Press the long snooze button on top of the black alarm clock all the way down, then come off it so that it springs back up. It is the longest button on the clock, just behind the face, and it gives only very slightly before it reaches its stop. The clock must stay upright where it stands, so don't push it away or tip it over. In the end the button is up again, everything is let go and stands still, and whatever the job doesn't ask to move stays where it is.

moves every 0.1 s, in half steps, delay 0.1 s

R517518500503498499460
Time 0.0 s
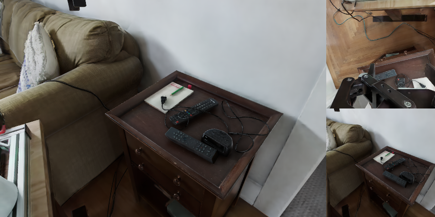C540 R457530362501595470454527585088e374449298

R536536500507496497460
R566568499511492495460
R591594494513490495460
R610614488514488493460
R618622486517486492460
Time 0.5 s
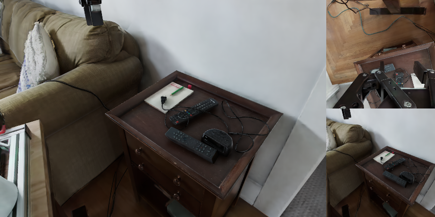C540 R466538364504597476453523585052e378448299

R620626487517486492460
R620624490517484492462
R619624492517484492472
R621624493518484491481
R621624493518484491491
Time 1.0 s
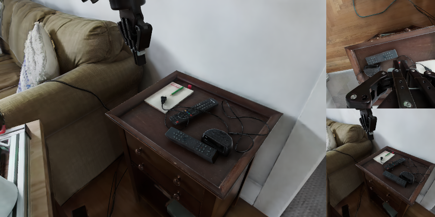C540 R488561363511599489448515584005e393446306

R621626493517484492500
R621626493517484492500
R624626495517484492500
R631624499518484491500
R633626503518484491500
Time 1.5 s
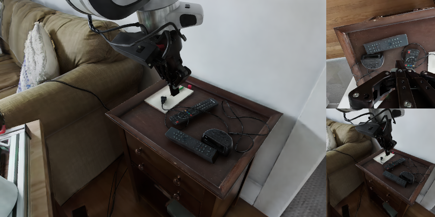C540 R509583361517598502441508580000e418449314

R635626505518486491500
R635628505518486491500
R625620508519486494500
R616612511519488494500
R596588512516490494500
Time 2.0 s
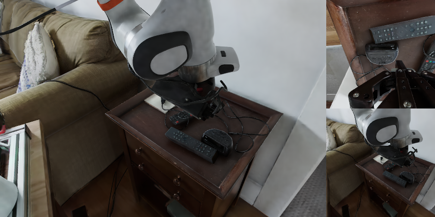C540 R530605360522597514435503576000e445462317

R579568512513492495500
R551540513511494495500
R531518514508496496500
R517504511505496496500
R509496508
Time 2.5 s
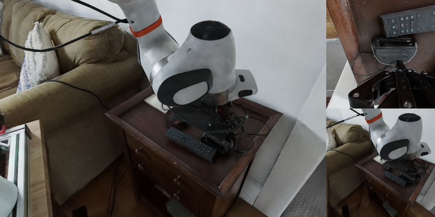C540 R541616361523595521433500574000e459473314

R507496504
R504496501
R504498498
hold
hold
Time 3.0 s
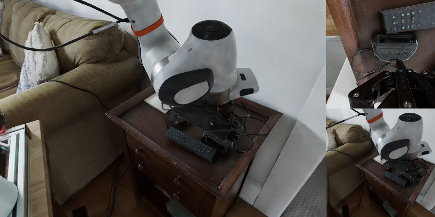C540 R542616362524595522432500573000e459474313

hold
hold
hold
hold
hold
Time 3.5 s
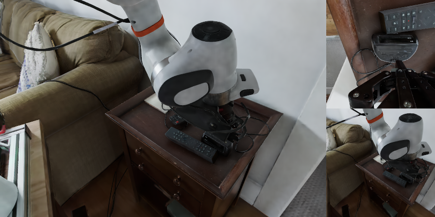C540 R542616362524594522432500573000e460474313

hold
R498516499
R498532499
R498540499
R501542498
R504530498
R508518496
R509508497
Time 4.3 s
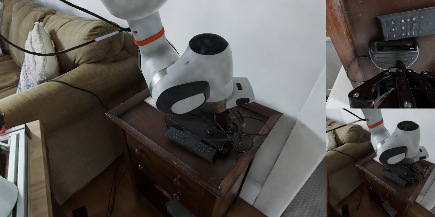C540 R541622362523594523432499573000e462477313

R509502497
R507500497
R505502496
R504506498
R501510498
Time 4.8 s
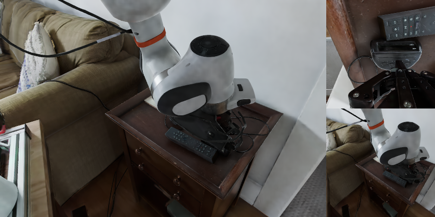C540 R542622362524594523432499573000e463478313

R500516500
R498520499
R498524499
R496526499
R496524499
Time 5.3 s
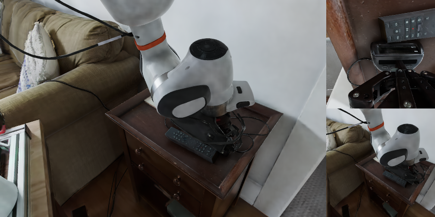C540 R542624361524594523432500573000e463479314

R494524498
R492524497
R492524497
R492524497
R492524497
R492524497
R492524497
R497498498
R500472500
R495436494498500503540
R486402488498500503540
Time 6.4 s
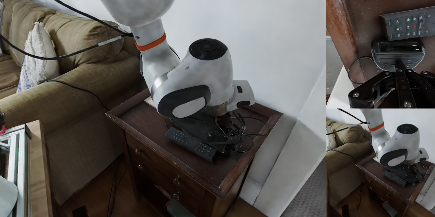C540 R543623362525594523432501573001e463478314

R475390483498500506540
R462390477498500506540
R456424475498502506540
R456456480498502506540
R459480486497502508540
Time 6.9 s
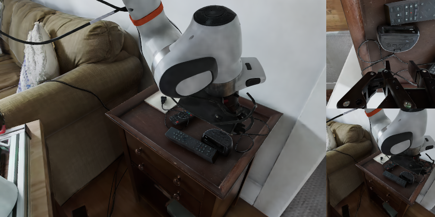C540 R544608361527594523431502573043e456470311

R463492490499502509540
R470492491500502507532
R473490494500502507523
R478488493499502504514
R485490494501502503505
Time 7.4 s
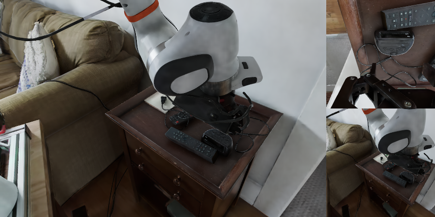C540 R541607360524594522431500573086e454468310

R492492497
R496498499
R500500500
R503502502
R503502502
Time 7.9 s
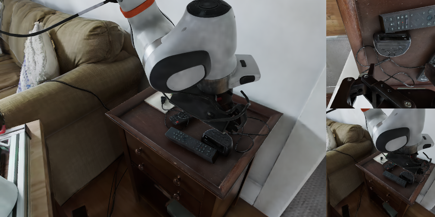C540 R539606359524595522432500573088e452466309

R505502503
R505502503
R504502501
R504502501
R504502501
R505502503
R505502503
R505502503
R505502503
R503502502
R503502502
R503504502
R503504502
R503504502
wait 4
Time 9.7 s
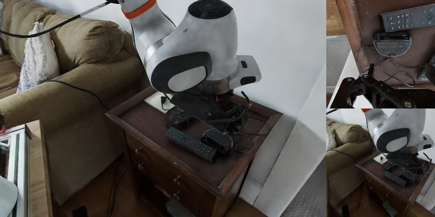C540 R540606359523595523432499574088e453467309

hold
hold
hold
hold
hold
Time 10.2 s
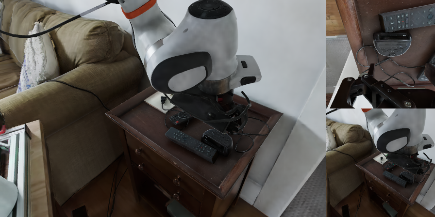C540 R540606359524595523432499574088e453467309

done
